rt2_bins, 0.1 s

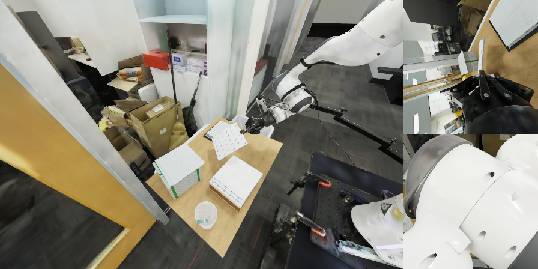R 545 -149 224, 61 63 -48, -36 -31 -88, 2. Camera 389 406 753, 44 -56 -70, -81 -58 -5

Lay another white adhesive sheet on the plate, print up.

0 136 120 125 127 126 107 254
